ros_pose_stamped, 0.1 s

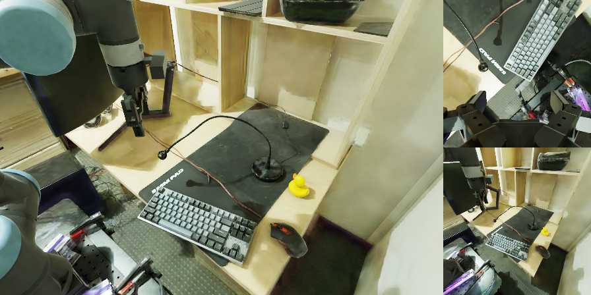R 366 -32 344, 1 0 -100, -73 -68 -1, 85. Camera 106 -467 668, 61 45 -65, 60 -80 0
pose: {position: {x: 0.3663, y: -0.0316, z: 0.3441}, orientation: {x: -0.918, y: 0.397, z: -0.002, w: 0.002}}
gripper: {position: 0.0849}

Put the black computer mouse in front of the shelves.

pose: {position: {x: 0.4263, y: -0.1123, z: 0.3054}, orientation: {x: -0.872, y: 0.490, z: -0.002, w: 0.002}}
